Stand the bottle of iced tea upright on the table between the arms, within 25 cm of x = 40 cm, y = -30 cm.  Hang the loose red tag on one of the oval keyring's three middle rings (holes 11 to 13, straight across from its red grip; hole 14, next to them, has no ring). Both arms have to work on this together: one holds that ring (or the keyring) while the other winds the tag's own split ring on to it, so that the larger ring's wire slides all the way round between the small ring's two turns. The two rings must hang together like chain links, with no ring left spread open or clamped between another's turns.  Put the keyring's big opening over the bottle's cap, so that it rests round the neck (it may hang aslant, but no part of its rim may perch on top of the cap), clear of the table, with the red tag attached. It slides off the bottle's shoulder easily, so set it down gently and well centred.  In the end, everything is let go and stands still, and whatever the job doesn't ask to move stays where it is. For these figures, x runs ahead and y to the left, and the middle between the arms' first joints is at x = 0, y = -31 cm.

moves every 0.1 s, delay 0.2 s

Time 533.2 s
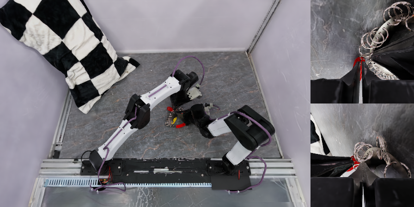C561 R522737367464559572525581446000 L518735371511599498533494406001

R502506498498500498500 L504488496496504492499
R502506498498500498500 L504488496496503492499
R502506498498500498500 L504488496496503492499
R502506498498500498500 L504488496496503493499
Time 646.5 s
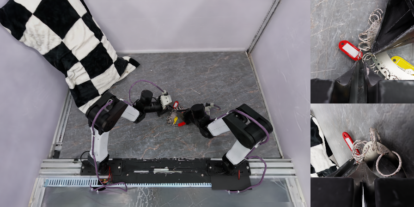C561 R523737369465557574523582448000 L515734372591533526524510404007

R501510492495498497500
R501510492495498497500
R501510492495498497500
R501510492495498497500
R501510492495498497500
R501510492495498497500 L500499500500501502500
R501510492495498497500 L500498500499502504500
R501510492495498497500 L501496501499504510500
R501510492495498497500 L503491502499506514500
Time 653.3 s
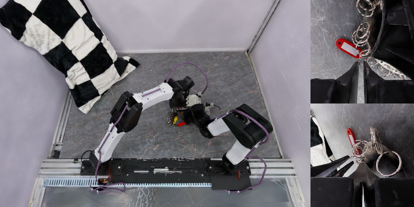C561 R523737369465557574523582448000 L519735373525596514496515401007

R501510492495498497500
R501511491495498497500
R501510492495498497500
R501510492495498497500
R501510492495498497500 L501501501
R501510492495498497500 L501502502
R501510492495498497500 L501502502
R501510492495498497500 L501502502
R501510492495498497500 L501502501
R501510492495498497500 L501502501
R501510492495498497500 L501502501
R501510492495498497500 L501502501
R501510492496498497500 L501501501
R501511492495498497500 L501501501
R501510492495498497500 L501501501
R501510492495498497500 L501502501
R501511491495498497500 L501502500
R501511491495498497500 L500502501
R501510492495498497500 L501502501
R501510492495498497500 L500502501
R501510492495498497500 L501502500500500499500
R501510492495498497500 L500503500500501498500
R501510492495498497500 L499503499499501497500
R501510492495498497500 L498503498499501497500
R501510492495498497500 L496502498499500497500
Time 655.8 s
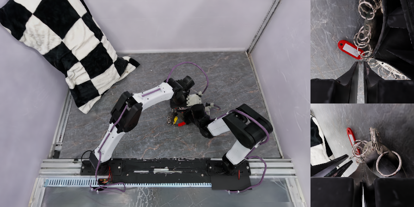C561 R523737369465557574523582448000 L520734374527595514496516401007

R501511492495498497500 L496498500
R501511491495498497500 L495497498
R501510492495498497500 L495494497
R501510492496498497500 L495493497
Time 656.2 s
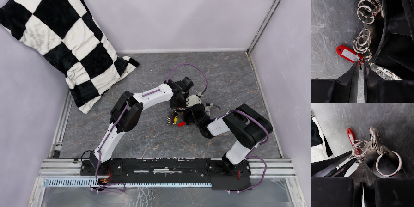C561 R522737369465557574523582448000 L520737374529595514495516401006

R501510492495498497500 L495493497
R501510492495498497500 L496493497
R501510492495498497500 L499493497
R501510492496498497500 L500493499
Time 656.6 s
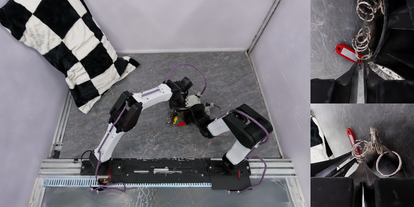C561 R522737369465557574523582448000 L519737374530595513496515401006

R501510492496498497500 L499496500
R501510492495498497500 L498498500
R501511492495498497500 L499500500
R501510492495498497500
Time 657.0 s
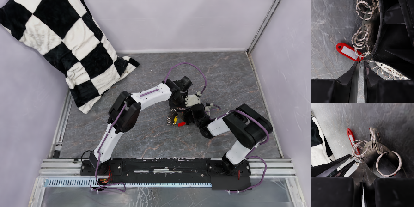C561 R522737369465557574523582448000 L519735373531594513496515401006

R501510492495498497500
R501510492495498497500
R501511491495498497500
R501510492495498497500
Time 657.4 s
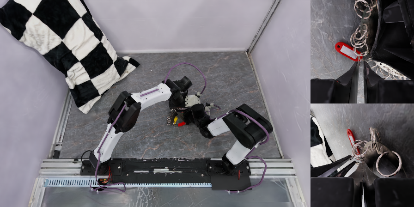C561 R522737369465557574523582448000 L519735373530595512495514401006

R501510492496498497500 L500499501501500500495
R501510492496498497500 L500499501501500500495
R501510492495498497500 L500499501
R501510492495498497500 L500499501
R501510492495498497500 L500499501
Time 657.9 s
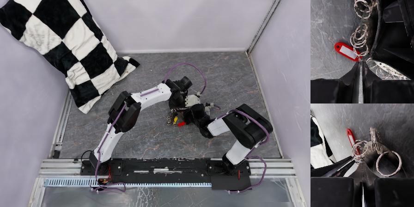C561 R522737369465557574523582448000 L519735373530595512496514401003

R501510492496498497500 L500499501
R501511492495498497500 L500500501501500500504
R501511491495498497500 L500500501
R501510491495498497500 L500499502
R501510492495498497500
R501511492495498497500
R501510492496498497500
R501510492496498497500
R501510492495498497500
R501510492495498497500
R501511491495498497500
R501510492495498497500
R501510492495498497500
R501510492496498497500
R501510492496498497500 L501499501500501496500
R501510492495498497500 L500499501499501492500
R501510492495498497500 L500499501499502488500
R501511492495498497500 L500498501498503484500
R501510492496498497500 L500498501497503482500
R502510492496499497500 L501498501497504481500
R502511492496499497500 L501498502497504480500
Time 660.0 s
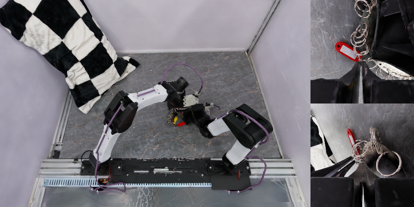C561 R522737369465557574523582448000 L519735373539591513497516401003

R502511492496499497500 L502498502497505480500
R502510492496499497500 L503498502497505480500
R502511492496499497500 L503498502498505480500
R502511492496499497500 L503498503498505481500
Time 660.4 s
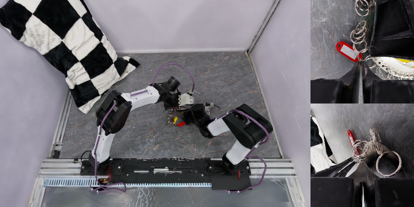C561 R522737369465557574523582448000 L518735372554584510497514401003

R502511492496499497500 L504498503499505482500
R502510492496499497500 L504498503499504486500
R502511492496499497500 L504499502499503490500
R502510492496499497500 L504499502500503493500
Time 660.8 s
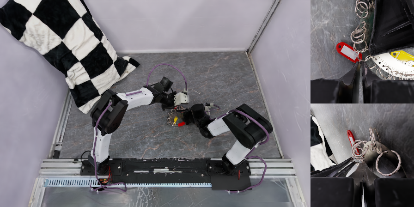C561 R522737369465557574524582448000 L517734372566575508498513401003

R502510492496499497500 L504499503500502495500
R502510492496499497500 L504499502500502495500
R502511492496499497500 L504499502500502495500
R502510492496499497500 L504499502500502496500
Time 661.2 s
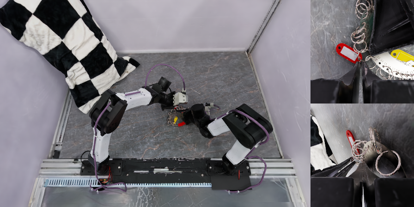C561 R522737369465557574524582448000 L517734372568573507497513401003

R502511492496499497500 L504499502500502497500
R502511492496499497500 L504499502
R502510492496499497500 L504499502
R502510492496499497500 L504500502
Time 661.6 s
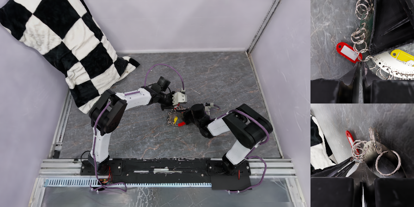C561 R522737369465557574524582448000 L517734372570571506497512401003

R502510492496499497500 L504500502
R503510492496499497500 L503500502
R502511492496499497500 L503500502
R502511492496499497500 L503500502
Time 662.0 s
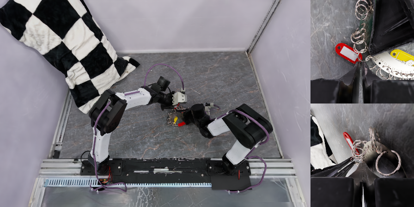C561 R522737369465557574524582448000 L517734372570571506496512401003

R502510492496499497500 L503500502
R502510492496499497500 L503500502
R502511492496499497500 L502500502
R502510492496499497500 L502500502
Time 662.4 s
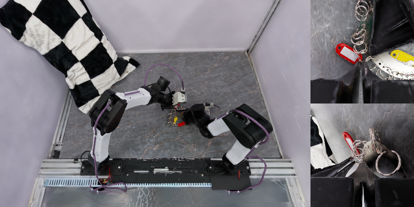C561 R522737369465557574524582448000 L518734372571570505496512401003

R502510492496499497500 L501500502
R502511492496499497500
R502510492496499497500
R502511492495498497500
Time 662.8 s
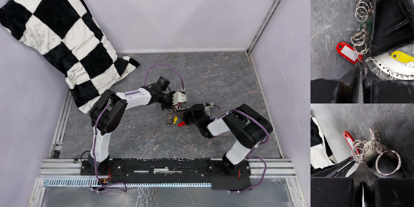C561 R522737369465557574524582448000 L518734373572570505496512401003

R502510491495498497500
R501510491495498497500
R501511491495498497500
R501511491495498497500
R501510491495498497500 L499500501500500497500
R501510491495498497500 L499500501500500492500
R501511491495498497500 L499500500500501487500
R501511491495498497500 L498500500500502482500
R501511491495498497500 L496499500499502481500
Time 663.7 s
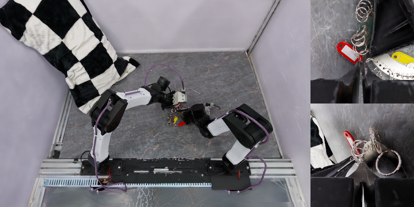C561 R523737369465557574523582448000 L519734373573568505495512401003

R501511490495498497500 L494499499498502481500
R500511489495497497500 L494499498498501481500
R500511489495497497500 L494499498497502480500
R501511489495497497500 L494499498497502479500
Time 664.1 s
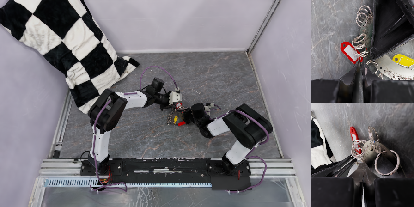C561 R523737370466557575523582448000 L519734374584554503495514401003

R501512489495497497500 L495499498497503479500
R501512489495497497500 L495499498498502481500
R501512488494497497500 L495499497498502482500
R501513488494497497500 L495499497498501488500
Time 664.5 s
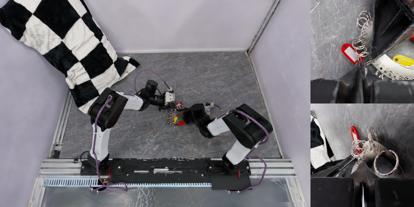C561 R523737370466557575523582448000 L519734374593537501495514401003

R500512488494497497500 L495499497498501492500
R500511489495497498500 L495499496498500497500
R500511489495497498500 L495500496
R500511489495497498500 L494500496
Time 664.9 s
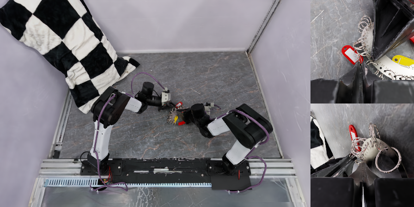C561 R523737370466557575523582448000 L519734374596526499495514401003

R500511489495497498500 L494500496
R500511489495497498500 L495500496
R500511489495497498500 L496500496
R500511489495497498500 L497500496
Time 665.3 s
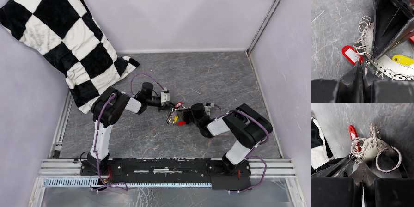C561 R523737370466557575523582448000 L518734374597525500496514401003

R500511489495497498500 L498500496
R500511489495497498500 L499500496
R500511489495497498500 L499500497
R500511489495497498500 L499500497
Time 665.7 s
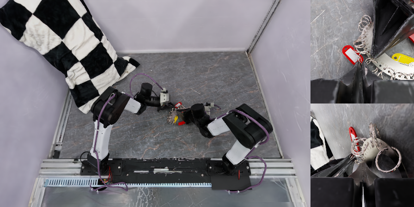C561 R523737370466557575523582448000 L518734374597524500497514401003

R500511489495497498500 L499500497
R500511489495497498500 L499500497
R500511489495497498500 L500500497
R500511489495497498500 L500500497
R500511489495497498500 L501500497
R500511489495497498500 L501500497
R500511489495497498500 L501501498
R500511489495497498500 L501501498
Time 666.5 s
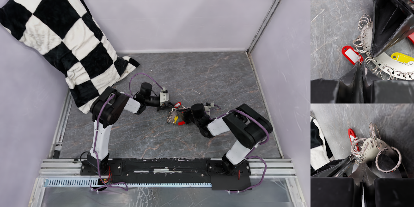C561 R523737370466557575523582448000 L517734374597525500497513401003

R500511489495497498500 L501501498
R500511489495497498500 L501501498
R500511489495497498500
R500511489495497498500
R500511489495497498500 L500502499
R500511489495497498500 L500502498
R500511489495497498500 L500503498
R500511489495497498500 L500502498
R500511489495497498500 L500503498
R500511489495497498500 L500503499
R500511489495497498500 L500503499
R500511489495497498500 L500502499
R500511489495497498500 L500502499
R500511489495497498500 L500502499
R500511489495497498500 L500502499
R500511489495497498500 L500502499
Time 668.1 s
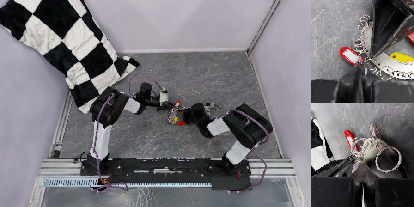C561 R523737370466557575523582448000 L517734374597525500497513401003

R500511489495497498500 L500502499
R500511489495497498500 L500502499
R500511489495497498500 L500502499
R500511489495497498500 L500502499499500500514
R500511489495497498500 L500502499499500500506
R500511489495497498500 L500502499
R500511489495497498500 L500504496
R500511489495497498500 L500503498
R500511489495497498500 L500503499
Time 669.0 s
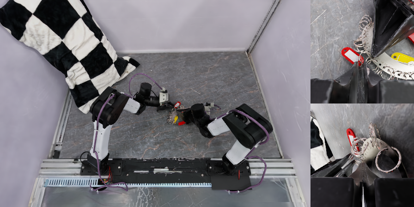C561 R523737370466557575523582448000 L517733374597524501497514401007

R500511489495497498500 L499503500
R500511489495497498500 L499503501
R500511489495497498500 L499503501
R500511489495497498500 L499503501
